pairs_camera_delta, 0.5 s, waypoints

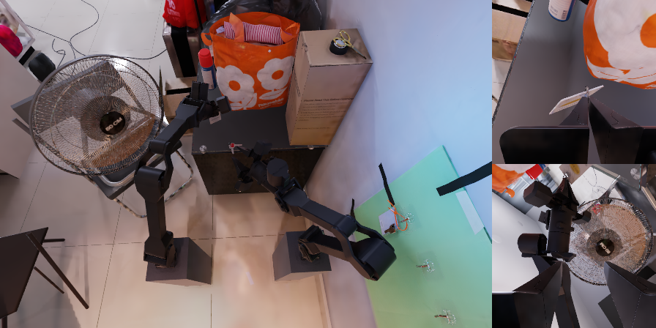R -29 -34 807, -70 -57 43, -41 82 41, 40. L -139 -223 999, 16 -28 95, 94 -26 -24, 0. Camera 911, -1 -47 -88

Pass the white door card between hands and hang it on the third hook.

R: position x=+0 y=+0 z=+0 grip=+1 | L: position x=-1 y=+55 z=-94 rotation rx=-3.1 ry=+3.3 rz=+35.1 grip=-1
